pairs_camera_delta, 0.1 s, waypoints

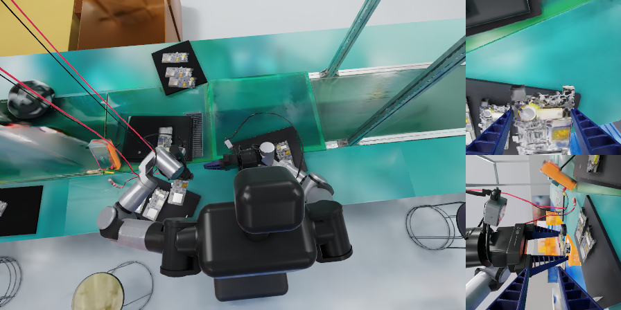R -123 52 1154, -100 9 -2, 1 30 95, 35. L -240 104 1179, 2 23 97, 98 17 -6, 71. Camera 1288, -1 -30 -95

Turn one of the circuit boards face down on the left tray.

R: position x=+1 y=+0 z=+0 rotation rx=-0.2 ry=+0.3 rz=+0.2 grip=+1 | L: position x=+8 y=-27 z=-9 rotation rx=+0.1 ry=-1.7 rz=-5.3 grip=-41
